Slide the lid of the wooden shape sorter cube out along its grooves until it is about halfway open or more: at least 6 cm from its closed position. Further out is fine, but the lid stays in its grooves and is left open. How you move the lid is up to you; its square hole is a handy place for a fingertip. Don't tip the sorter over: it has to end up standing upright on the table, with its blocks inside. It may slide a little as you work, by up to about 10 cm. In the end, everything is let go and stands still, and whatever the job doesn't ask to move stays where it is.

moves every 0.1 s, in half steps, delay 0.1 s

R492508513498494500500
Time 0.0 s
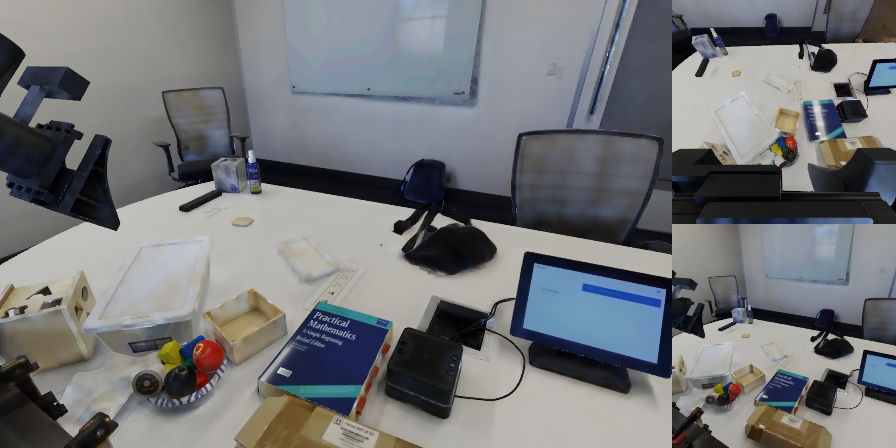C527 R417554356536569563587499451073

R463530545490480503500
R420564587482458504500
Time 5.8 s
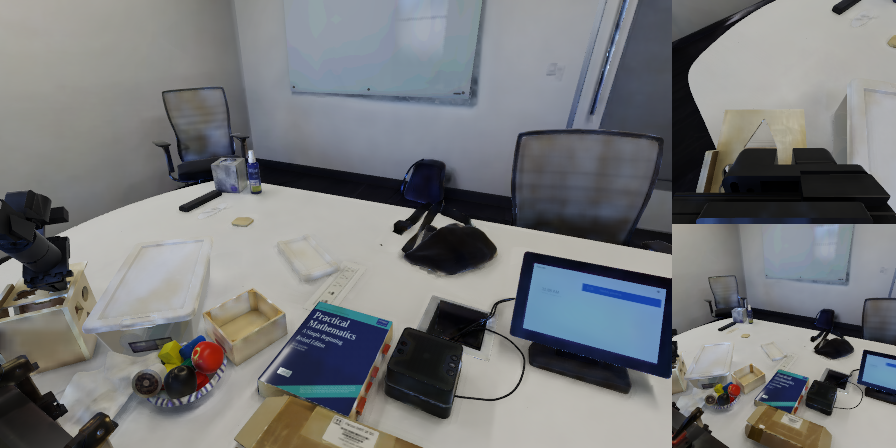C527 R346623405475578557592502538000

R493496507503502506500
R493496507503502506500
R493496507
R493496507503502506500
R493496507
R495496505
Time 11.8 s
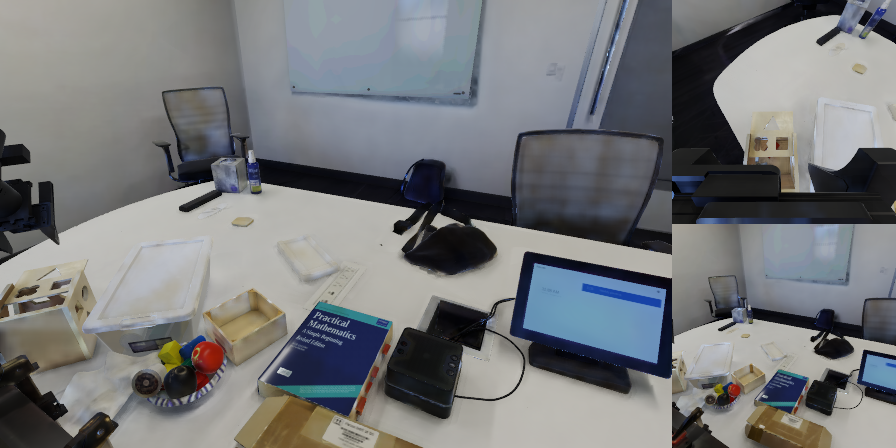C527 R350588396478576560593498537074

hold
hold
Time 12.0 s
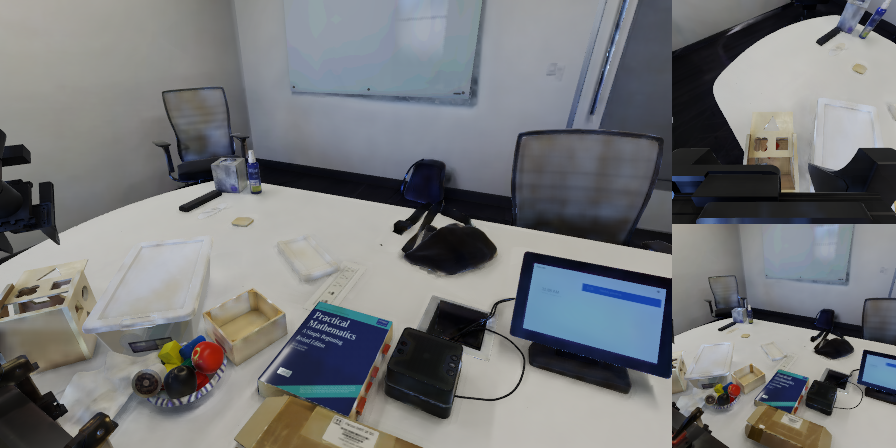C527 R350588396478576561593498537074

done
